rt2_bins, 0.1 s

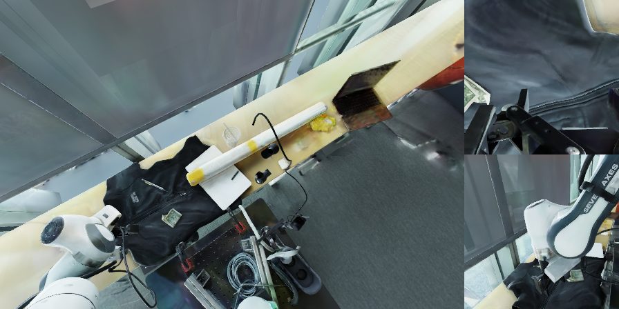R 510 300 102, -12 -4 -99, 31 95 -8, 85. Camera 336 -93 986, 27 -18 -94, -51 -86 2

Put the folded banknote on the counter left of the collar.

0 127 122 128 128 129 135 13
